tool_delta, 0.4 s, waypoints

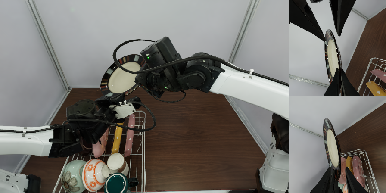R -15 291 442, -46 49 74, 70 71 -4, 32. L -88 344 425, 38 -1 93, 40 90 -15, 3. Camera 657, -1 63 77, 100 1 0

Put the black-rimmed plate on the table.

R496504518501498501499 L500500500500500500497
